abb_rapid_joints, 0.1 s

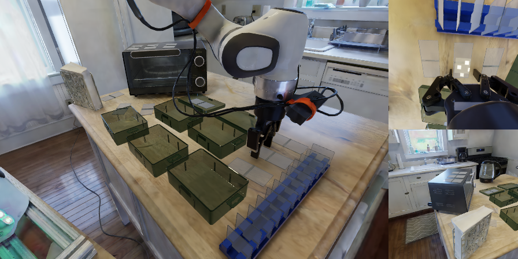R joints -26 44 -21 -92 19 132 -130, 492 -477 13, -1 2 -100, -97 23 2, 67. Camera 9 -560 384, 71 45 -54, 52 -85 -4
MoveAbsJ [-26.3,44.0,-21.0,-92.4,19.1,131.9,-130.5], vmax, fine, tool0;
g_MoveTo 67.3;

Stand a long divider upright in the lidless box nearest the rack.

MoveAbsJ [-26.1,45.1,-21.0,-92.2,19.5,133.6,-129.1], vmax, fine, tool0;
g_MoveTo 67.6;
